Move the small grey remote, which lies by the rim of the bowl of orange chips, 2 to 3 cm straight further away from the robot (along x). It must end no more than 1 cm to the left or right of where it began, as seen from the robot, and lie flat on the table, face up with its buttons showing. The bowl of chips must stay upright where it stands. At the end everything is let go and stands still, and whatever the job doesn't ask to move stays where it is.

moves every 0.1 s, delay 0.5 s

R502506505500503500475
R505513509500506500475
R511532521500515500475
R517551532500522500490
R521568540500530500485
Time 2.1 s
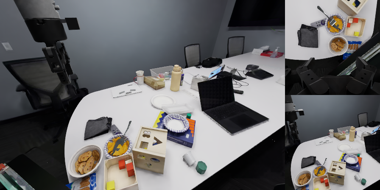C531 R437535335500600499540499408085

R523581544500534500500
R523589545500537501500
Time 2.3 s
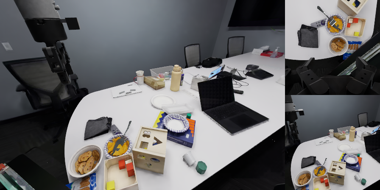C531 R437535336500600500540500408085

R522594544500538501500
R520598541500539501500
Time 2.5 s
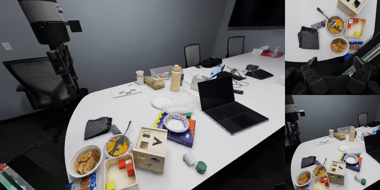C531 R439538338500600500535500406067

R518600538500539501500
R516602534500539501500
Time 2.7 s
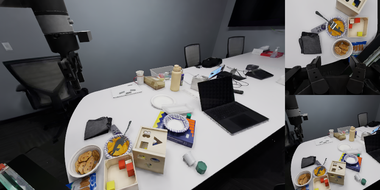C531 R442547344501600500521500402060

R515603532499539501500
R513605528499539501500
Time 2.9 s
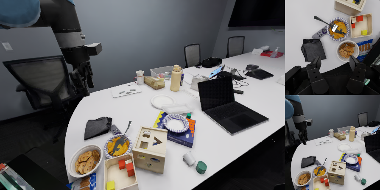C531 R446558350500600500505500400060

R511606525499540500500
R508607520500540500500
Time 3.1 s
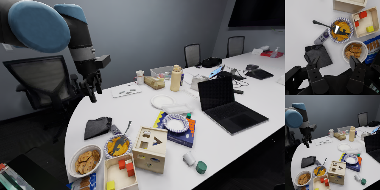C531 R448566354500600500493500400060

R506608516500540500500
R504599511500533500500
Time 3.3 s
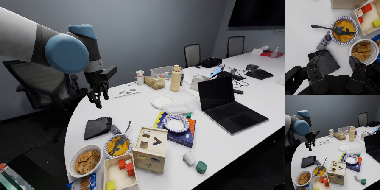C531 R450578358500600500476500403060

R501590506500527501500
R499570503499518501500
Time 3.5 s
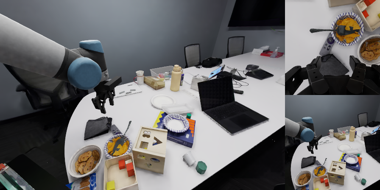C531 R452591362500600500461500408060

R498553500499511501500
R497535499499506501500
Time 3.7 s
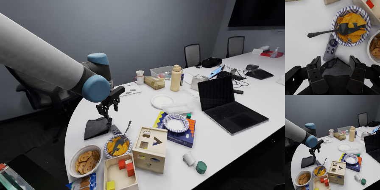C531 R454606366500600500442501418060

R498521498499503500500
R498512499
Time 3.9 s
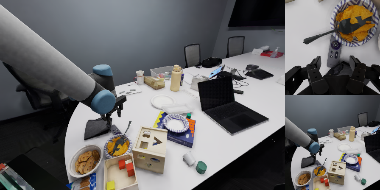C531 R455618367501600501431501427060

R498506499
R498504499
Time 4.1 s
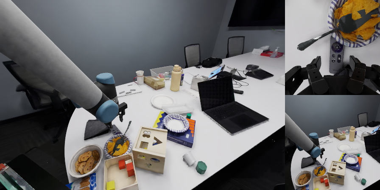C531 R455626368500600500426501432060

R498502499
R498502499
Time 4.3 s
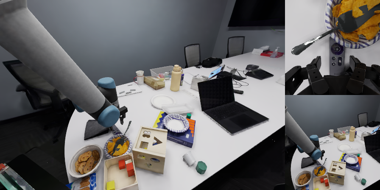C531 R455629368500600500425500434060

R499501499
hold
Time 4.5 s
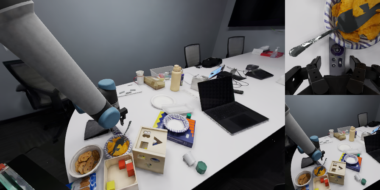C531 R455631368500600500425500434060

hold
hold
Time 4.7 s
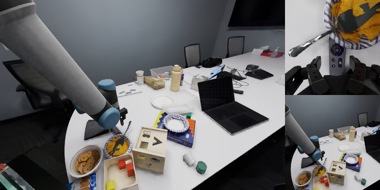C531 R455631368500600500425500434060

R498505500
R496511502
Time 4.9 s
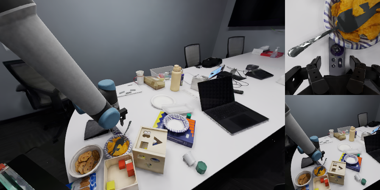C531 R455631368500600500425500434060

R495519503500501501500
R494526504
R495528504
R497528504
R498524503
R499520503
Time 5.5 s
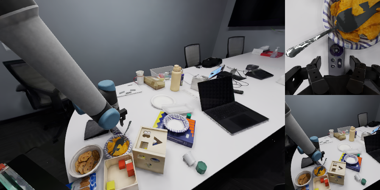C531 R454633368500600499425500434060

R501514503
R502509503
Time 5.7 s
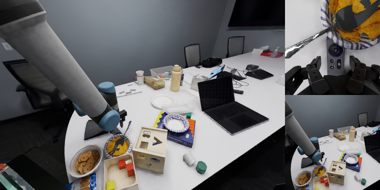C531 R454636368500600499424499435060

R504505506
R506503508
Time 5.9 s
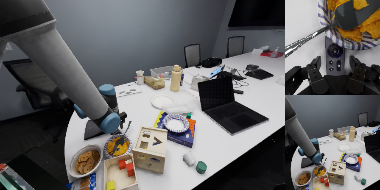C531 R453639368499600499424499435060

R508501513
R509500517
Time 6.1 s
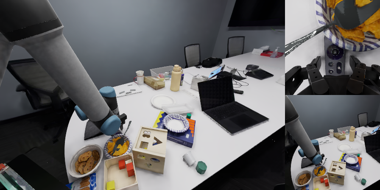C531 R453642368499600499424499435060

R508500519
R508500519
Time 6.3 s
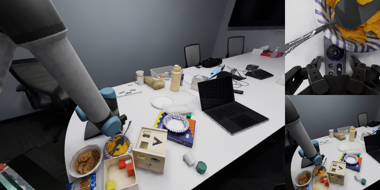C531 R453643368499600499424499435060

R507500517
R506500515
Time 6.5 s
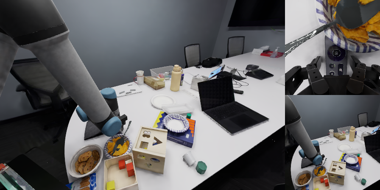C531 R453644369499600499424499435060

R504499511
R503499508
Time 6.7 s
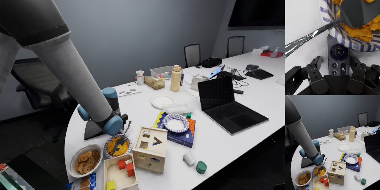C531 R454644371499600499424499435060

R502499505
R501499503
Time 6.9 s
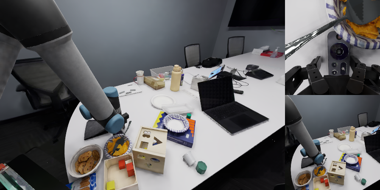C531 R455644373499600499424499435060

R501500502
R501500502
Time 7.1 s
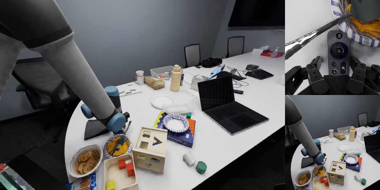C531 R456644374500600499424499435060

R501500502
hold
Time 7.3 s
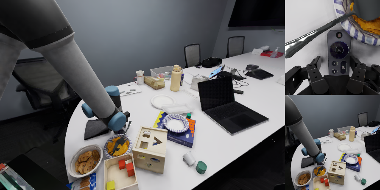C531 R456644375500600499424499435060

hold
hold
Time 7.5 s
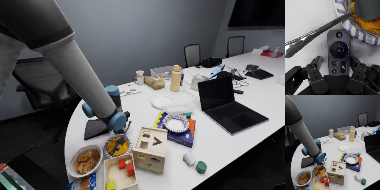C531 R456644376499600499424499435060

hold
hold
R500498499500501500525
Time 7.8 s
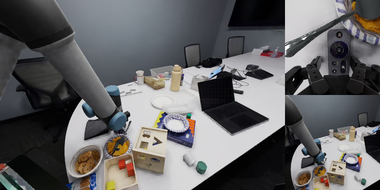C531 R456644376499600500424499435060

R500496500500501500525
R500486500500501499525
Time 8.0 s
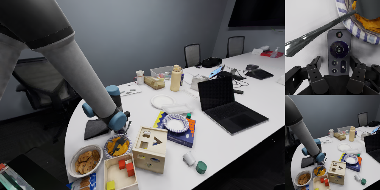C531 R456644376499600500424499435060

R500476500500500499525
R500457500500500499516
R500442499
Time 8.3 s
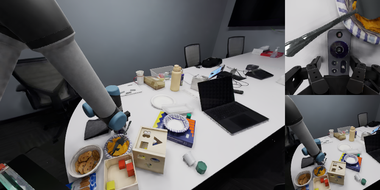C531 R456644376499600500424499435060

R500433499
R500429499
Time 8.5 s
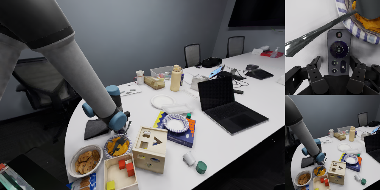C531 R456644376499600500424499435064

R499438499
R499449499
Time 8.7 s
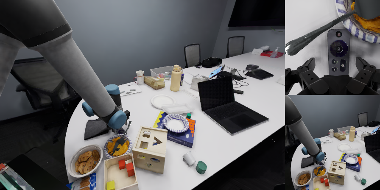C531 R456641376500600500424499436084

R500464499
R500477500
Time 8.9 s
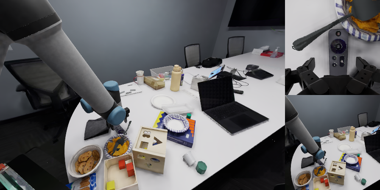C531 R456635376500600500424500435085

R501486500
R501492500
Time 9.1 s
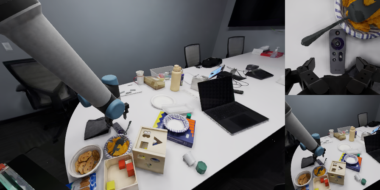C531 R456625376500600499424499435085

R501495500
R501496500
